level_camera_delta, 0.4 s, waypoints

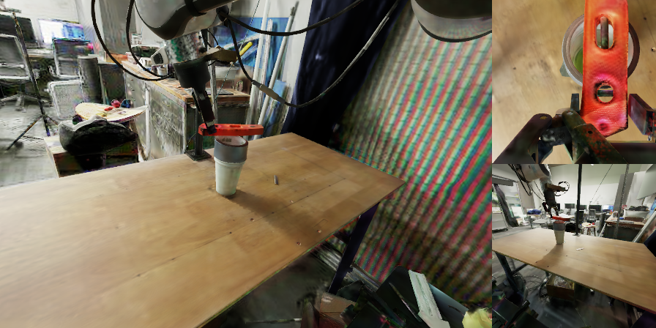R -73 205 612, 32 94 11, 31 0 -95, 49. Camera 411, 5 45 89, 99 -11 0

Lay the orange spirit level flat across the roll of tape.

R499513499500500501459
